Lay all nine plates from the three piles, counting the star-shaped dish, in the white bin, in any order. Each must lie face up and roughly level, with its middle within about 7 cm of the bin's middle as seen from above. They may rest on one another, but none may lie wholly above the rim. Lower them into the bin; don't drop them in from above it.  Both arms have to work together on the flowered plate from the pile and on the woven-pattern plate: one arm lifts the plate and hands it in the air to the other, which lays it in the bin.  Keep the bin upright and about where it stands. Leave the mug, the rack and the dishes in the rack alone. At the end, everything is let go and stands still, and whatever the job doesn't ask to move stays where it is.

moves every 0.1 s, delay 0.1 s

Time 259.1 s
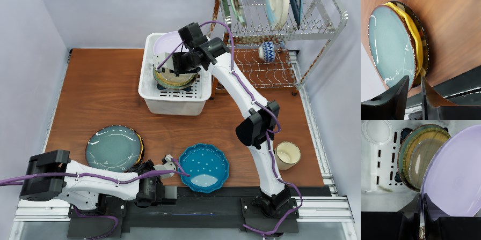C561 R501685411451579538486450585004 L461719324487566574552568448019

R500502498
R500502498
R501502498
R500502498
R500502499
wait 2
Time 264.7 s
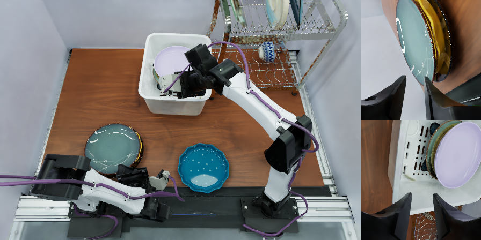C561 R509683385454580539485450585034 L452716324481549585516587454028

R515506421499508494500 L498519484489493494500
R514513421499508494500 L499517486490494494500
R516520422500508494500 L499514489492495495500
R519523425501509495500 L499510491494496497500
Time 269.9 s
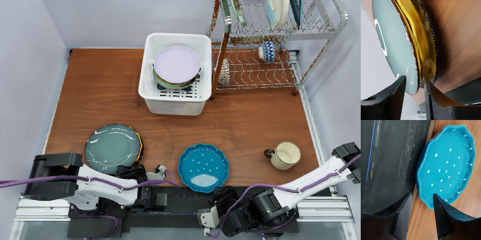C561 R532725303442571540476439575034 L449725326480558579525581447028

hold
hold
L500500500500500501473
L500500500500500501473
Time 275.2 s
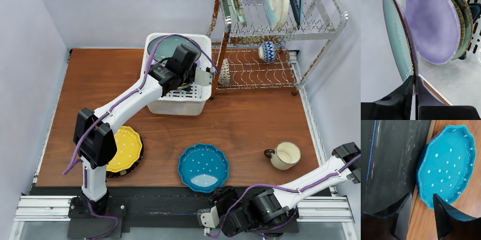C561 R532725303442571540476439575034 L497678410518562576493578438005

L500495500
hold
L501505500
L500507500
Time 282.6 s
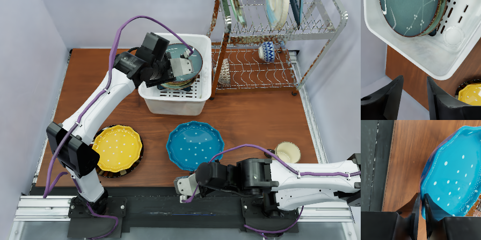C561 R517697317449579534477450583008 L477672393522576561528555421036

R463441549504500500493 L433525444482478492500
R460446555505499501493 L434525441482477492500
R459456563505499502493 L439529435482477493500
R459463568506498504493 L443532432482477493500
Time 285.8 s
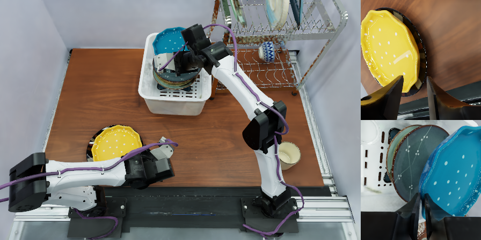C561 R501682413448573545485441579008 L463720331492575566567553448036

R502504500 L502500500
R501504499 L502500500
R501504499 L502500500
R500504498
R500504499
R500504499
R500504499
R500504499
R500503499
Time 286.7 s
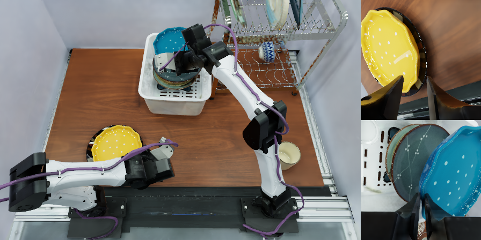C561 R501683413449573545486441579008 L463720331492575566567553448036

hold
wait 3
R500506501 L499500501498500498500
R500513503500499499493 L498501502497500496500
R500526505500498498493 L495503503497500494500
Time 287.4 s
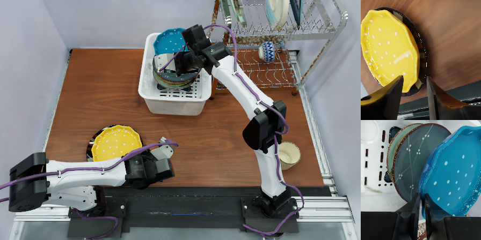C561 R501684413449573545485441580008 L463720331492575566567553448036

R500532506501496498493 L493505504497500493500
R499534507502496499493 L493508505500500495500
R499530507503496500493 L495510506501501498500
R499520507504497502493 L497512506
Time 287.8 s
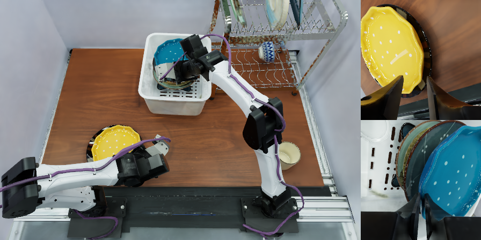C561 R502698413451577540481445581008 L460720332494576565570550448036

R497511508505498503493 L497512508
R497504507505499503493 L497512509
R500504503503499502493 L498511509501501497500
R502503499 L499510509502501498500
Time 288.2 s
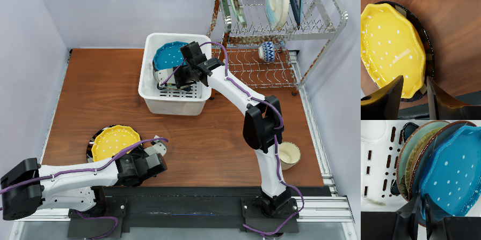C561 R501704415449575543480442579008 L457724334492575565568552448036

R504502497 L500510509503501499500
R505501495 L501508508506501502500
R506501494497500500493 L499508508508501505500
R506500493497500500493 L498505508509500506500
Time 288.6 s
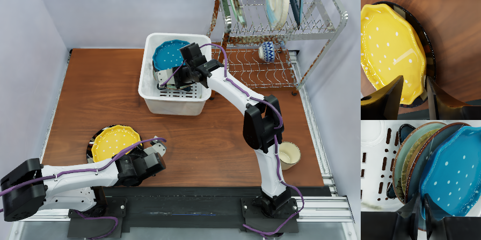C561 R500704417448573544480439577008 L456727335491574566567554449036

R506500493497500500493 L499503507509500505500
R506501493497500499493 L500500507507499502500
R505500493497501499493 L500499505506498500500
R505500493496501499493 L500499504504498499500
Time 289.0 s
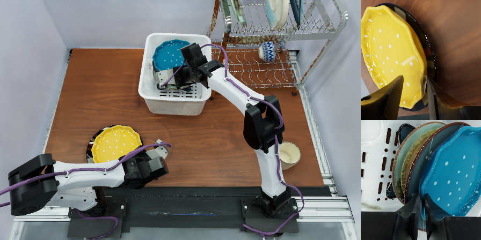C561 R500704417448573544480439577008 L456728336487570570562561450036

R505500493497501499493 L500500504504498498500
R504500494497501499493 L500500503503499498500
R503501495 L500500503503499498500
R502501497 L499500502
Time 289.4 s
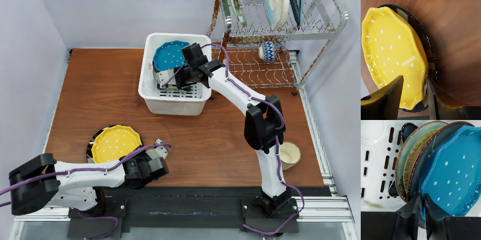C561 R501704415448574543479440577008 L456728337487569571563561452036

hold
hold
hold
hold
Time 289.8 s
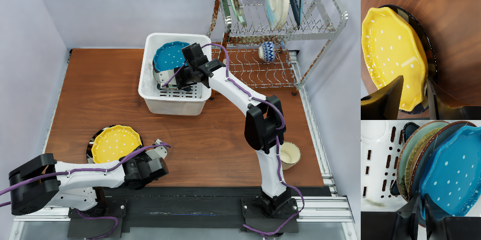C561 R501704415448574543479441578008 L456729337487568572564561453036

hold
hold
hold
hold
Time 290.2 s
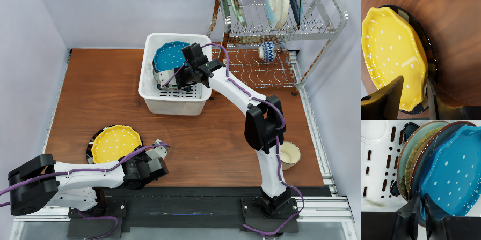C561 R501704415448574543479441578008 L456729337488568572564561453036

R500501500499501500514 L500499500500500501464
R500500500500500500514 L500499500500500501464
R500498499500500500513 L499499500499500502477
R500498497 L499498501500500502491
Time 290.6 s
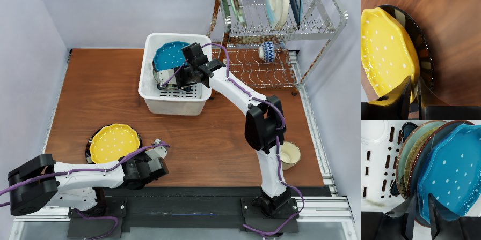C561 R501703415448574543481441578020 L456729337488568572565560454010

R501495494 L498497501499501503491
R502492491 L499496500499501502491
R503485487 L500489501496501502491
R503481483 L501482501494501501491
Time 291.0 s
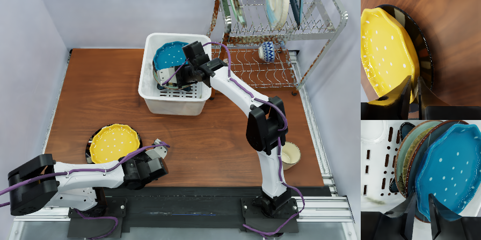C561 R502700414448573544482440578020 L456729337488569572565560454010

R504476480 L503469502493501501491
R506473478 L504459503493502500491
R514470480497499502500 L505448507496507502491
R521467482497500505500 L504441510498510505491
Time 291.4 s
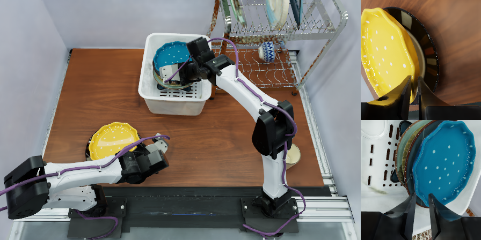C561 R505691410448573545483439578020 L457721337489573568566556451010

R530463483497500510500 L504432515502515509491
R537463483496500513500 L505426519504518512491
R544469479495500514500 L509424527504519513491
R543474475494499515500 L511423534504519514491
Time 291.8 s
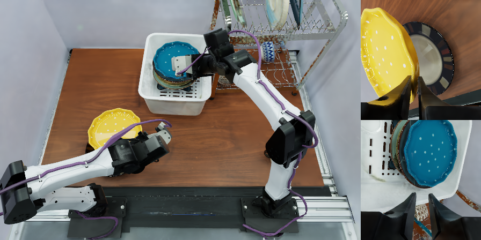C561 R515674406443565549493436576020 L460702342493572569557560444010

R542483468495500514500 L516431544501518514491
R541487464496501514500 L522442552498518514491
R542500461498506510500 L531459559494520511491
R542506463501510507500 L539470563492523508491
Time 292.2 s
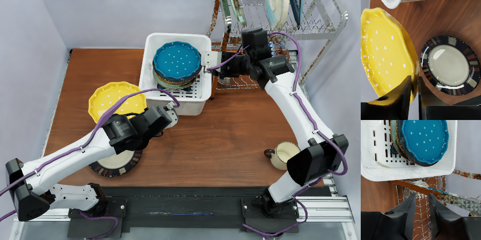C561 R534664396438558553507436577020 L464683355493571570542566438010

R539522466502513502500 L545481566492528502491
R538534470502515497500 L550487568493531498491
R535544476500515491500 L552491569495534493491
R534549480498514486500 L556490573498535489491
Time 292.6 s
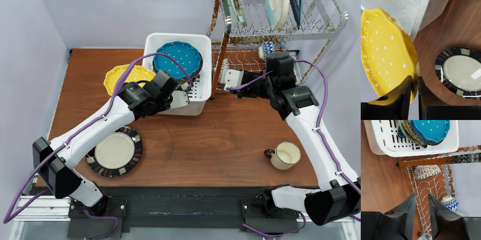C561 R547667381444554563519434573020 L472681373499581559523558422010

R528546485497511483500 L558489575503536485491
R524544486496509482500 L558486575506537482491
R517537490495505482500 L554483571510535481491
R512534490494502483500 L551479567512534480491
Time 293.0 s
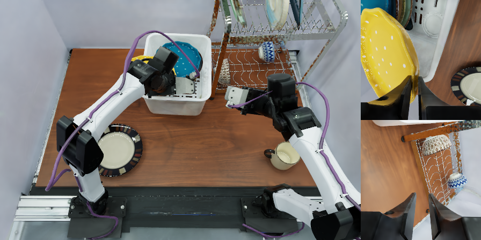C561 R557677373461560570522432571020 L481687391516587547504548412010

R507527495495500487500 L547476560514530480491
R503524498495498490500 L543474553515528480491
R500520500495497493500 L539471545516523481491
R497518501495497494500 L535468540516520481491
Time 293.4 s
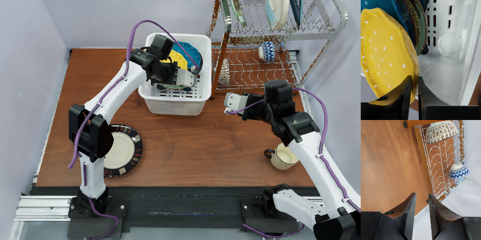C561 R560680371468563570519431570020 L486691405532585541488547413010

R496518501495496495500 L532464532515515483491
R496518502495496495500 L530463526515512484491
R496517502495496496500 L529462521514510485491
R496515501495497497500 L528462519514509485491
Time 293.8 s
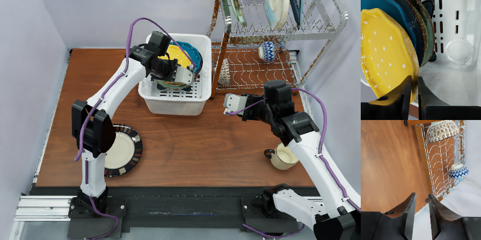C561 R560681371469565570516431571020 L488692409538584539483548414010

R497509500497498498500 L527462519514508485491
R498503499 L526462519514507485491
L524462519514506486491
L521464519513505487491
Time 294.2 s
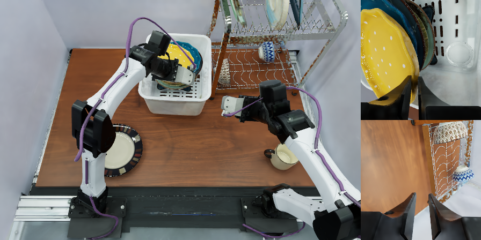C561 R560684371469568566512434574020 L490691409542582539481550415010

L517469517512504490491
L512477514510502492491
L507485510507501495491
L503490507505500497491
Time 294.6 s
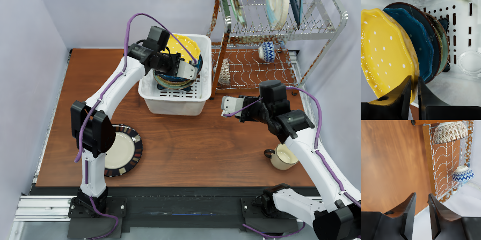C561 R560684371469568566512434574020 L494685413550575543483557420010

L501493503503499498491
L499496501
L499498499
L498499498
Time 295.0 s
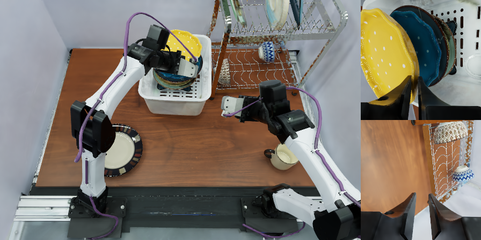C561 R560684371469568566512434574020 L495684415552572545484560422010

L498500497
L497501497
L498500497
L498499497
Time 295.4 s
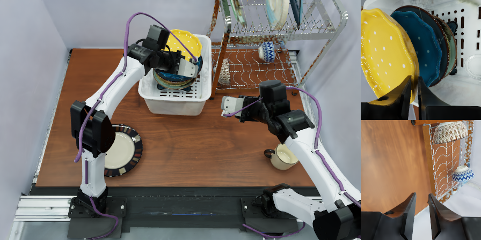C561 R560684371469568566512434574020 L495684414552572545484560422010

L498498498
L499499499
hold
L499502500
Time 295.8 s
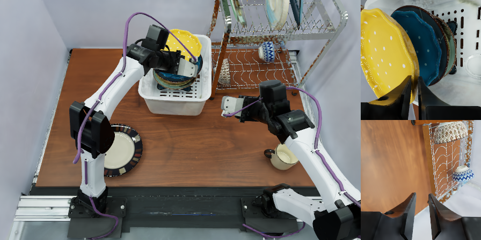C561 R560684371469568566512434574020 L495683414552572546485561422010

L499503500
L499503500
L500507501500501501491
L500512502
L501520503502502501491
L502524505504503500491
L503523506506504499491
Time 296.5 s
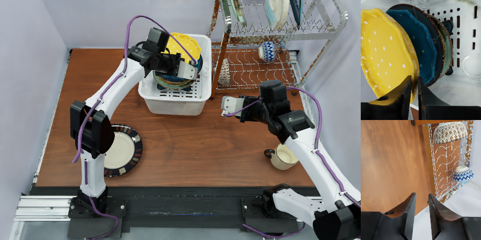C561 R560684371469568566513434574020 L495688413551574544484559421010

L504518509508504498491
L505511510510504497491
L506505511510504496491
L506504509508504497491
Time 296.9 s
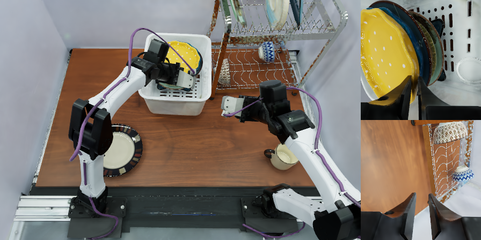C561 R560684371469568566513434574020 L494698413551573545483560422010

L506505507506503498491
L505504505504503499491
L504502503503503499491
L504500502502503499491
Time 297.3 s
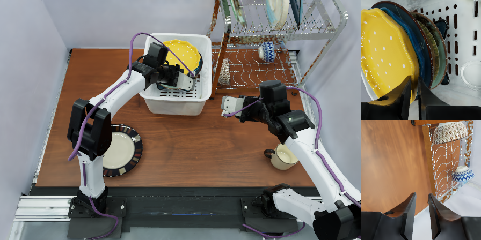C561 R560684371469568566513434574020 L495699415553571547483563424010

L504500502502503499491
L504500502502503499491
L504500502502503499491
L504500502502503499491
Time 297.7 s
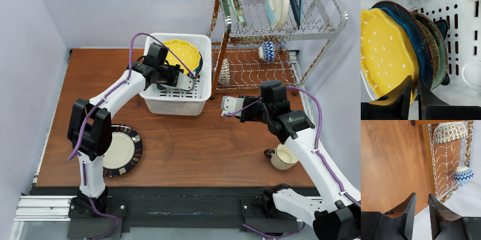C561 R560684371469568566513434574020 L495699415553570548483564425010

L504500501501503499491
L504500501
L503500501
L502501500
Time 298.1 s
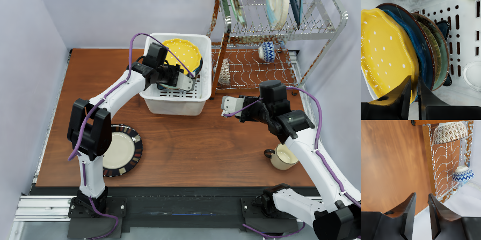C561 R560684371469568566513434574020 L495699415554569548482565426010

L500502500
L499503500
L499503500
L500502500499499501525
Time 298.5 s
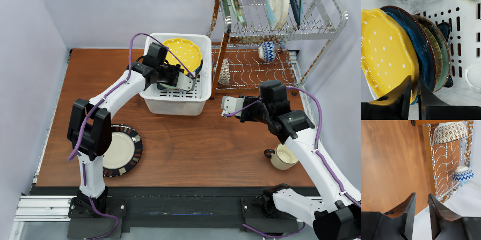C561 R560684371469568566513434574020 L496698415555569547481566427010

L500502500499499501525
L500499498499499501523
L498501492496498502500
L496496486495498502500
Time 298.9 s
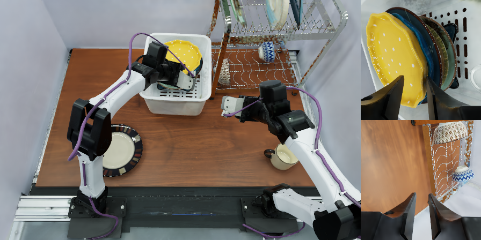C561 R560684371469568566513434574020 L497697417556566550482568429034

L494488481495498502500
L491478474494498502500
L489473467494498502500
L488475456490492504500
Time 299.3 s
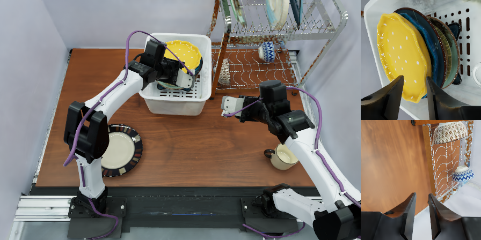C561 R560684371469568566513434574020 L496689415557563552483572432035

L486486445484486506500
L482507433477475508500
L476523427472466509500
L469543423469457511500
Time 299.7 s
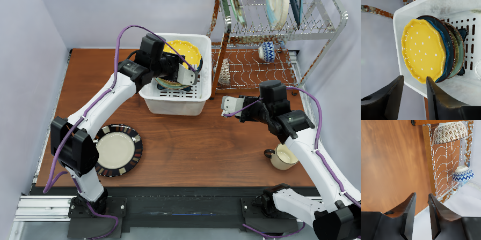C561 R560684371469568566513434574020 L497671404556558559491575435035

L463560420466450513500
L458575419467446515500
L454582419470444518500
L450580420477443520500
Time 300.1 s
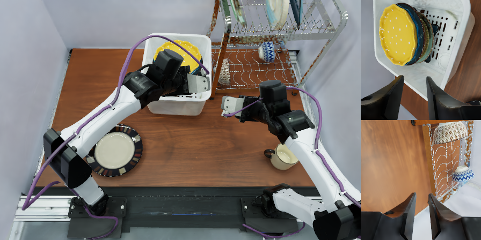C561 R560684371469568566513434574020 L497674385538568563517562423035

L448571421485443522500
L449567424494447522500
L450568426499450523500
L449575428503456523500
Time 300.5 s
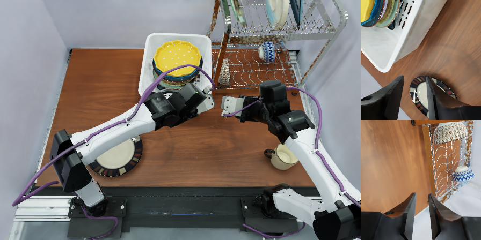C561 R560684371469568566513434574020 L494688363509577563546553429035

L448575432506460523500
L442574437510465523500
L439568442513469521500
L433559456515475520500
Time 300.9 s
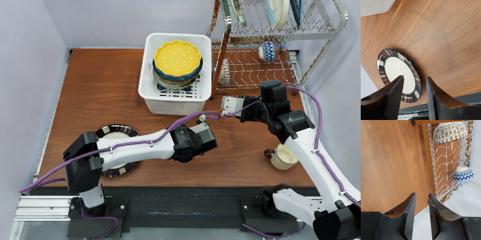C561 R560684371469568566513434574020 L490710343485577562562556446035

L430550468516480519500
L434534486515485518500
L441524498513490517500
L454511503510494517500
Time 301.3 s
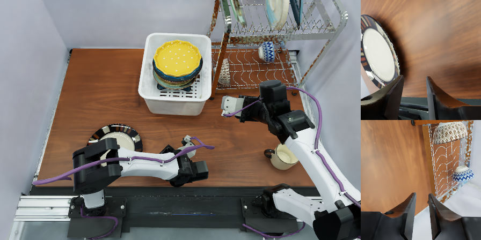C561 R560684371469568566513434574020 L479727332471572563569562462035

L461502504508497517500
L466496503507498518500
L464494503506499520500
L461494502505499522500
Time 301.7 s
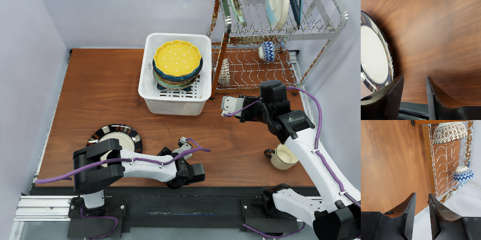C561 R560684371469568566513434574020 L478730333472571565573560466035

L460494501505499522500
L461493500504499522500
L465491499502500520500
L472488499501500517500
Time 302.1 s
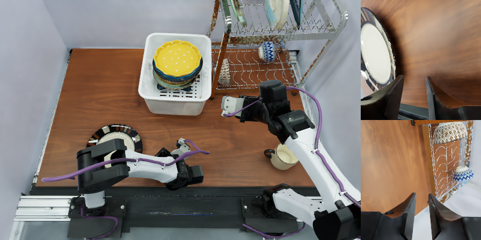C561 R560684371469568566513434574020 L475731333467566567569565470035

L478488498499501514500
L482490497498501511500
L486492497498500509500
L489494497498500507500
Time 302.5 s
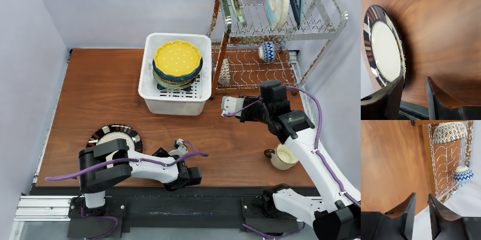C561 R560684371469568566513434574020 L471730334462562569564571471035

L492496497498500505500
L496498498498500503500
hold
hold
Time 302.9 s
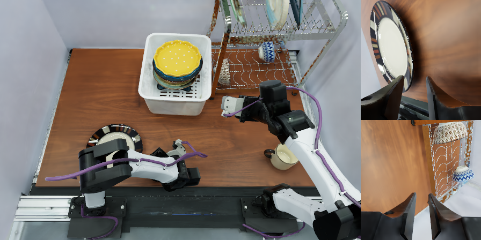C561 R560684371469568566513434574020 L468728333459560568560574470035

L502501499
L502501499
L502501500
L502501500
L502501499
L502501500
L502501500
L502501500
L501501502500500498500
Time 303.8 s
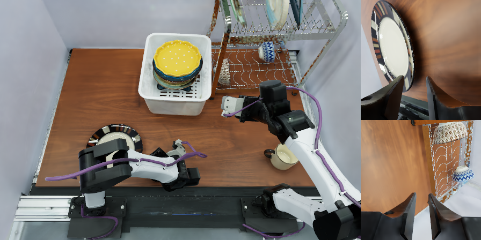C561 R560684371469568566513434574020 L468728333458560568559575470035

L499502504501500497500
L497502506504499501500
L495502507506499504500
L490504508507500506500
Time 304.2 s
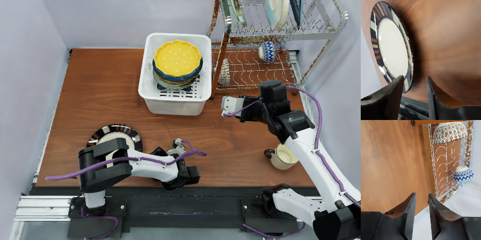C561 R560684371469568566513434574020 L468729334458561568560575470035

L487504510507500506500
L485503512507500505500
L483504512507500505500
L484506511508501507500
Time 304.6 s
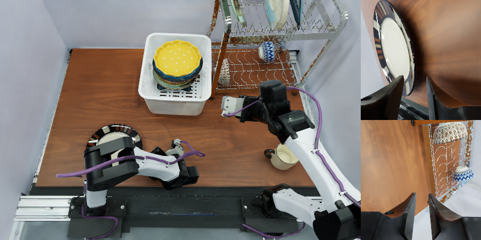C561 R560684371469568566513434574020 L465730336454557568556578473035

L485506510508502509500
L488505509508503509500
L489504509508502508500
L490502508508502505500
